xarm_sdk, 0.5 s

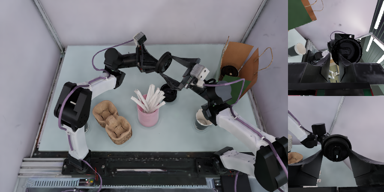R 291 -65 386, 43 81 40, 73 -57 38, 70. L 328 -38 347, -4 -98 20, -24 21 95, 22. Camera -171 7 957, 50 3 -86, 1 -100 -3
right.set_servo_cartesian([290.7, -65.1, 386.2, 43.9, -56.7, -166.9])
right.set_gripper_position(711)
left.set_servo_cartesian([328.1, -37.7, 346.7, 77.9, -14.3, 0.9])
left.set_gripper_position(224)

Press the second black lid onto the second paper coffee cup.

right.set_servo_cartesian([290.7, -65.1, 386.2, 43.8, -56.6, -166.8])
right.set_gripper_position(682)
left.set_servo_cartesian([337.8, -29.3, 345.8, 77.9, -13.8, 2.0])
left.set_gripper_position(220)
